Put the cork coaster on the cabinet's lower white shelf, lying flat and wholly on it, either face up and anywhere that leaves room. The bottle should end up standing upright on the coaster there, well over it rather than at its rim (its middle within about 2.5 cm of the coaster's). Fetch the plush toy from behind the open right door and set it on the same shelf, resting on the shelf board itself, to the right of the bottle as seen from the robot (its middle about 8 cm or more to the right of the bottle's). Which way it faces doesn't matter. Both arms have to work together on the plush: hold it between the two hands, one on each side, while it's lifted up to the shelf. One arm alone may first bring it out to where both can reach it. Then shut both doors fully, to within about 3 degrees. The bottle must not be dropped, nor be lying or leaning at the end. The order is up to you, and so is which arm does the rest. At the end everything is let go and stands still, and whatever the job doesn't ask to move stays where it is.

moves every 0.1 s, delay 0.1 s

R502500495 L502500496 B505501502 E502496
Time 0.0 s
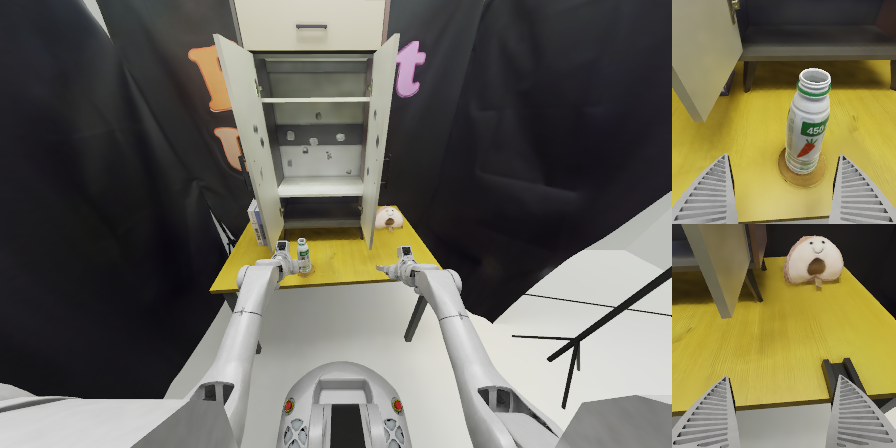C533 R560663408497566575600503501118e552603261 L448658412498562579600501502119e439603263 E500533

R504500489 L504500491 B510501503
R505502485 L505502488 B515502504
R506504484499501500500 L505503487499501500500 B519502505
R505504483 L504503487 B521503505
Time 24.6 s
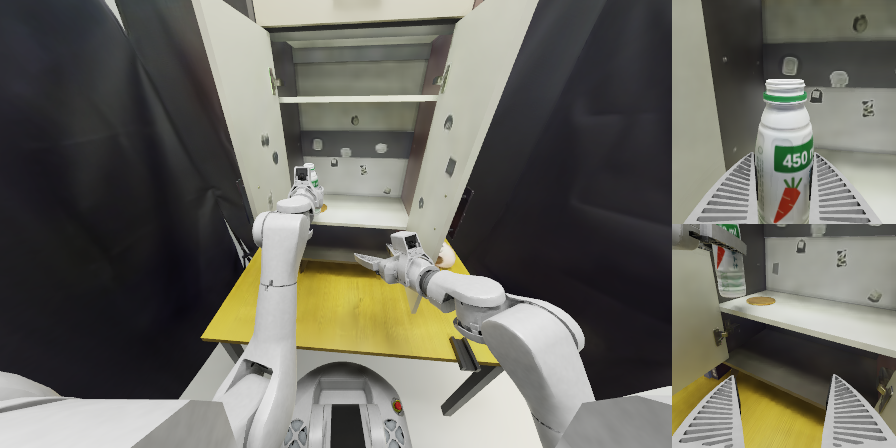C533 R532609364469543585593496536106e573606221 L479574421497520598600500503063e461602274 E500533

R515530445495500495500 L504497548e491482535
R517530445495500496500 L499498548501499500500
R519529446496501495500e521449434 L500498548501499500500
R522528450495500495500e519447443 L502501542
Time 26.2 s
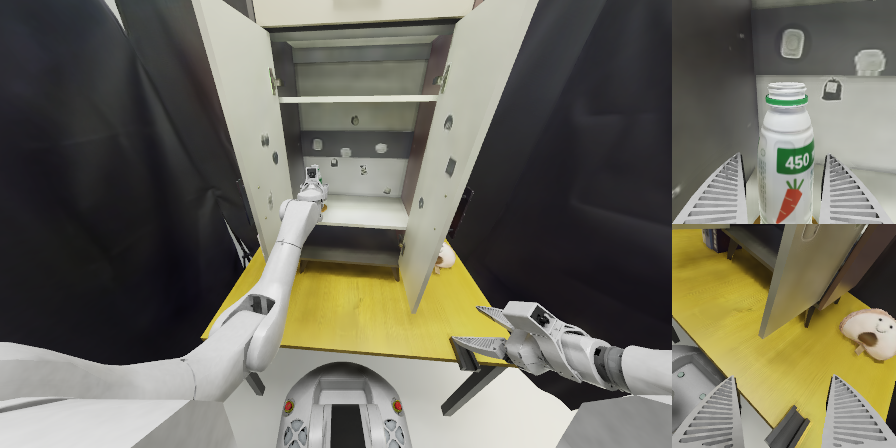C533 R596636319479574564576472558106e605565181 L480584452493519598600501507092e454591293 E500533

R553510500494492490500 L502497487
R546509512494493490500 L503500472
R539508521494493490500 L504500462
R532506535493493489500 L505504454498501503500e490518473
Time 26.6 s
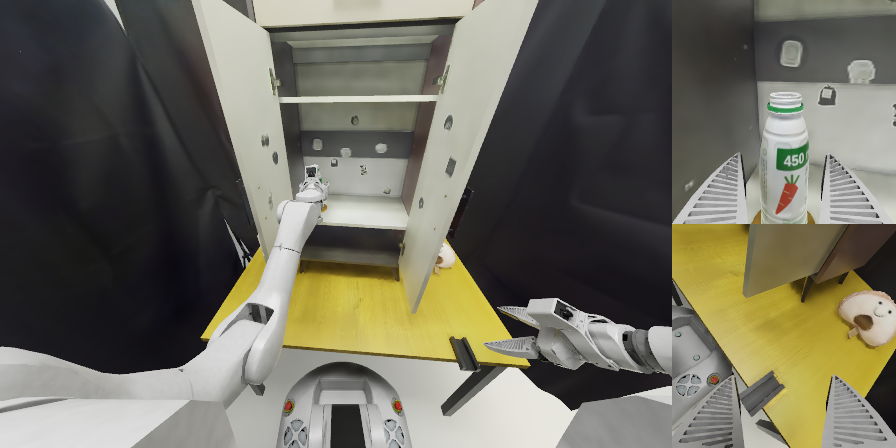C533 R615640320483582555566468568106e616562191 L481580445494518598600500506092e453594289 E500533

R527505545492493489500 L505507450498503506500e484518471
R519504554493493489506 L505512445498506511492
R516503560493493489506 L506516442498507515492
R514502562493493489507 L505519441497508517489
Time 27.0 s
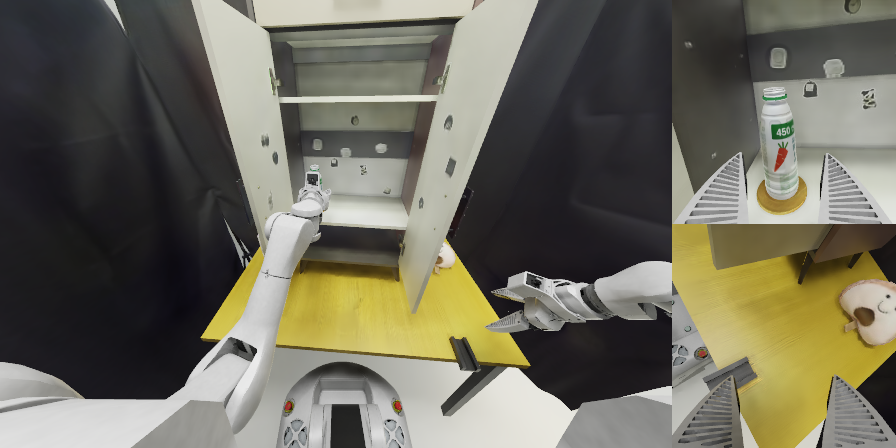C533 R625644337490589544555468577109e630560215 L484580425498518598600510500086e447600279 E500533

R515499565494493488505e514474587 L506519440497508518494
R516497567494493488505e506484584 L503520443498508518490
R519489574496493488500 L502522446498508517493
R521484585496493488505e478544588 L497526453497508518492
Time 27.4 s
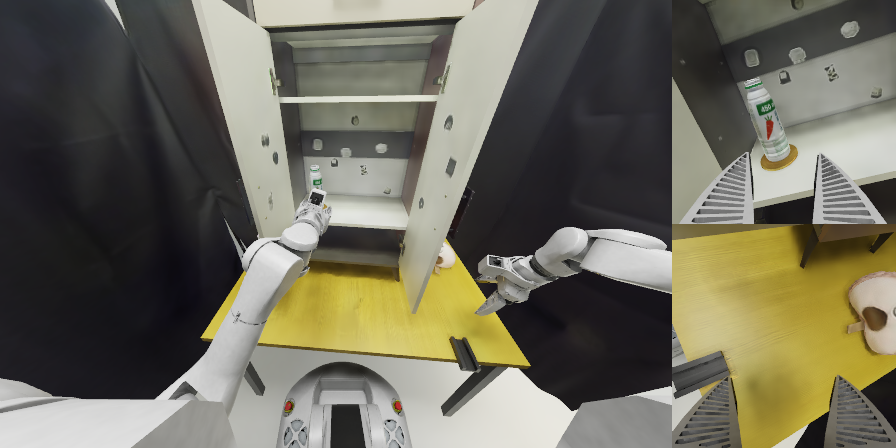C533 R628651352497595532544473586114e635555242 L487585402505520598594532489072e433602268 E500533

R524482601495492485500e464551606 L495529458497508519500
R514481603495491486500e460544610 L490531464497508520494
R501478605495489487500e457531613 L488534468497508520500
R492473594496489489500e464515599 L485534472498508520493
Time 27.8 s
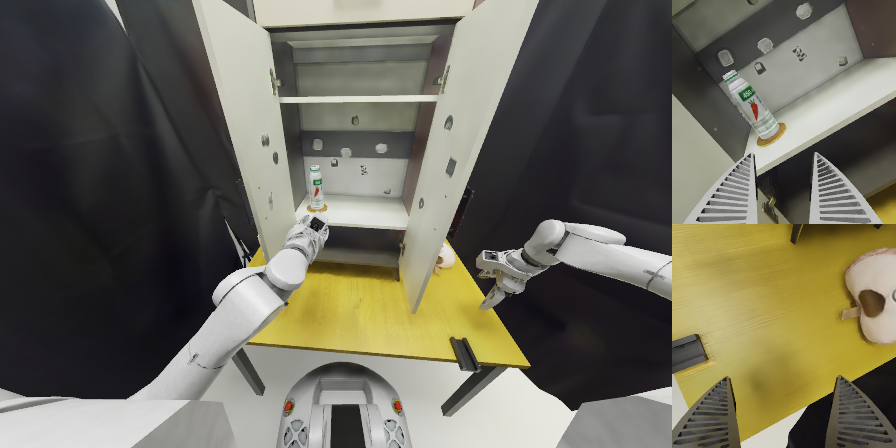C533 R638656363504597526541475588117e631565257 L485596386511526596579557476062e414595260 E500533

R489468581498490490500e473501581 L486535473498509520495
R490464564501492492500e483491559 L486534473498509519494
R495466545503496496500e492488533 L486534473498508519500
R499478523504499499500 L487534472497509519494
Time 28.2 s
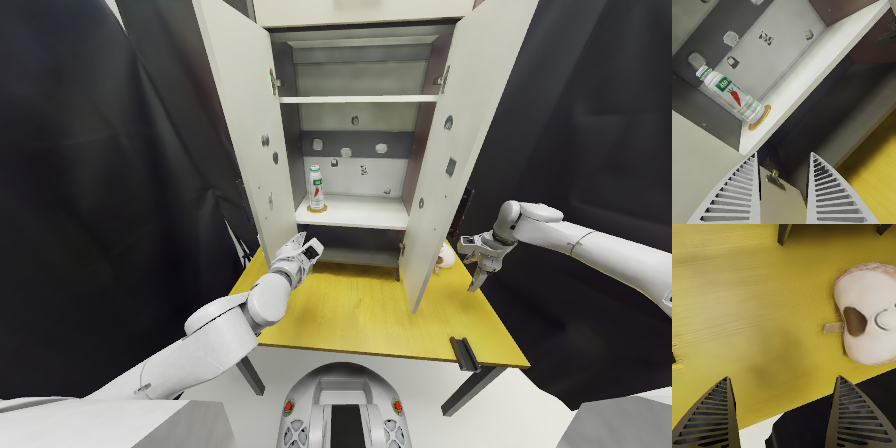C533 R635651379509597523531475592117e625568274 L480607377514530594561572468055e400585256 E500533

R500493507 L486533473497509519495
R499498502 L486533473498509520493
L486533474498509520500
Re503493502 L485529476498508519494
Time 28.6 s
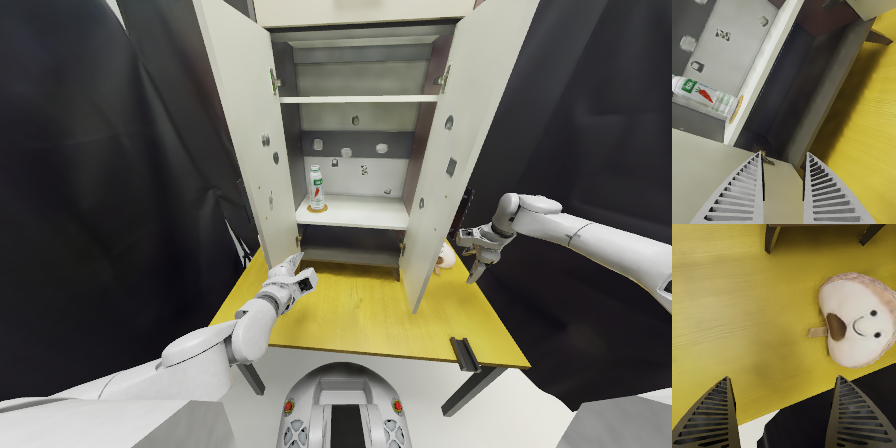C533 R635648383509596525531473591117e625566276 L476621366517537591536584459046e391573256 E500533

Re504491502 L485526478499508518500e491482500
R503493504 L486520485500506514500e494489496
R501498501 L490521485498504510500
L495512491498502505500
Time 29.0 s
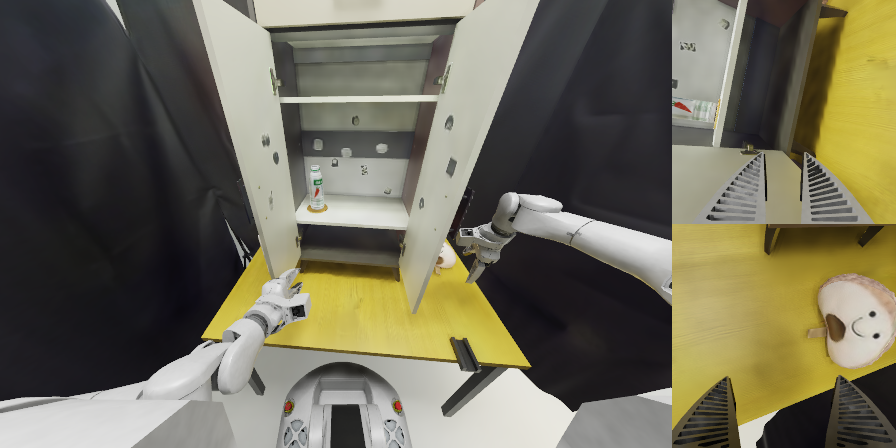C533 R635647383509596526531473591117e626564276 L471631357518542589512589456041e388566256 E500533

R500502498 L496504498
L496501500
L497501500
L497501500
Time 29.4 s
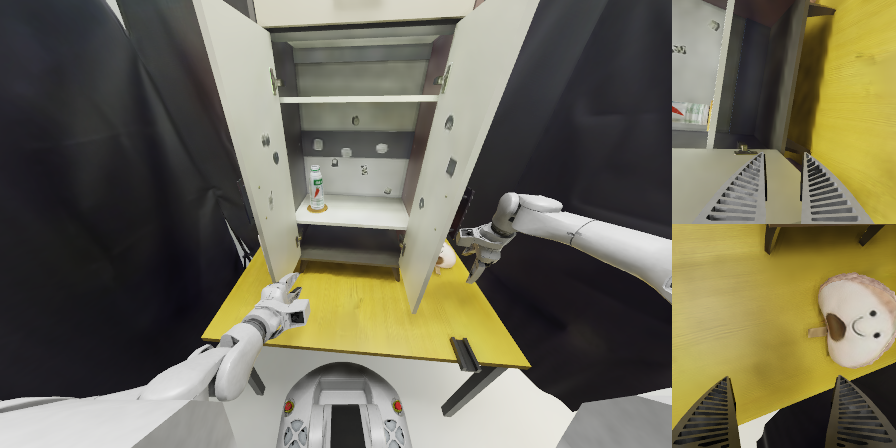C533 R635648383510596525531473591117e626564276 L471631357517543589510589455041e388565256 E500533

L497501500
L498501500
hold
hold
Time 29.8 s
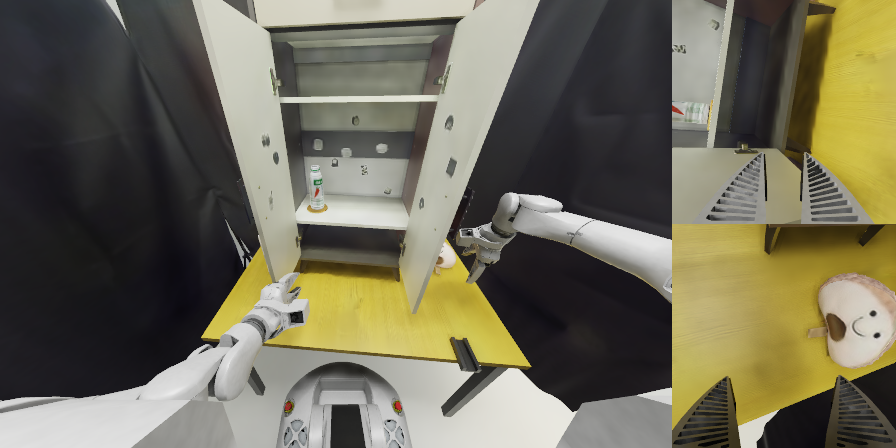C533 R635648383510596525531473591117e626564277 L470631357517543589510589455041e388565256 E500533

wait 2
B504497504
B506493509
B508489513
B510485515
B511482516
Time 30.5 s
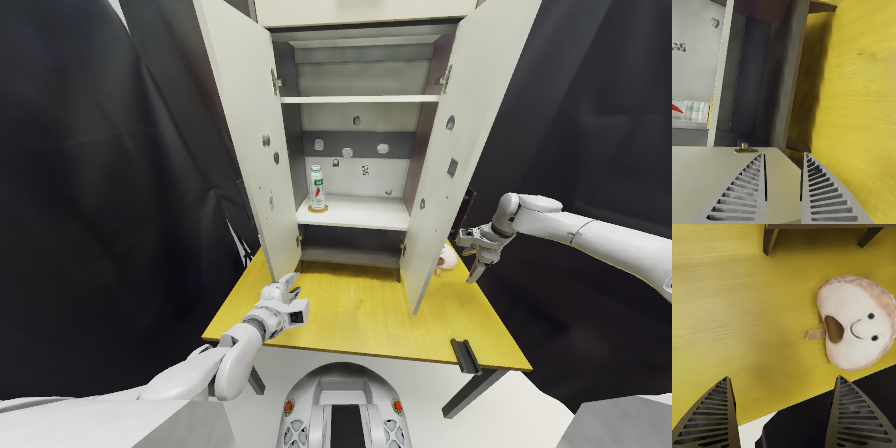C533 R633644388509596525529473592117e625560281 L468628360516543589511589455041e387562258 E500533

B511481516
B511480516
B511480516
B511480516
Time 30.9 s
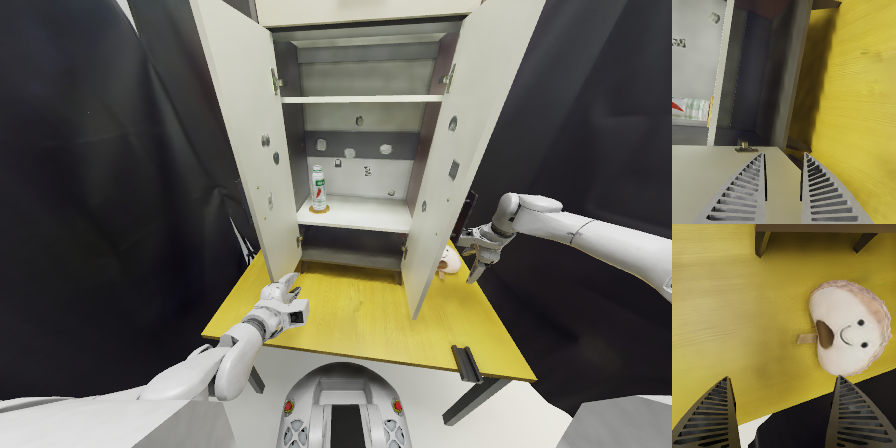C533 R630644392509596525529473592117e623560285 L466627363515543589511589455041e385561261 E500533

B511480516
B511480516
B511480516
B511480516
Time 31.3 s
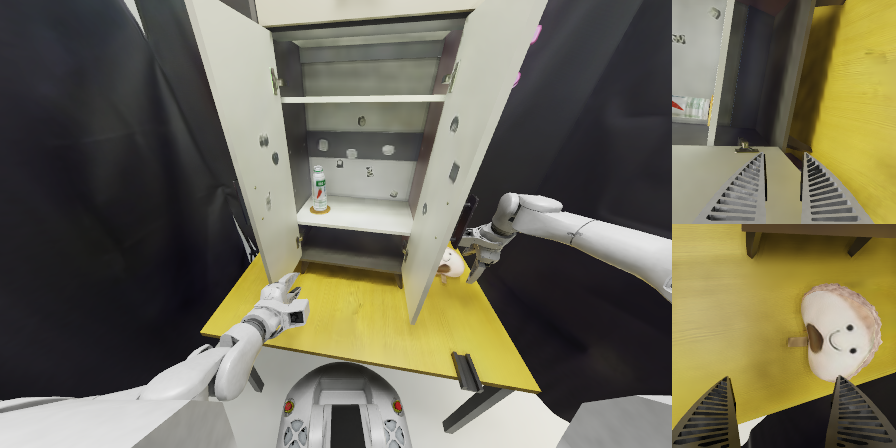C533 R632643387509596525530473592117e624559280 L467626359516543589511589455041e386560258 E500533

B511481516
B511481516
B511481516
B511480516
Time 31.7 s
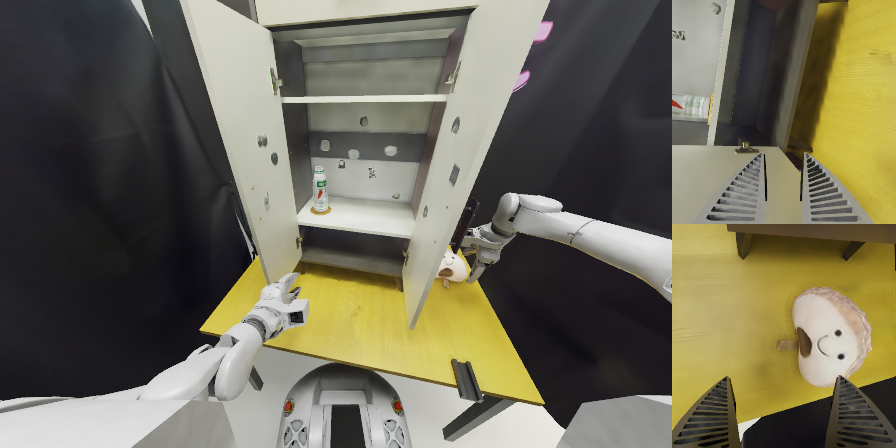C533 R632645386509596525530473591117e624562279 L467629359516543589511589455041e385563257 E500533

B511480516
B511480516
B511480516
B511480516
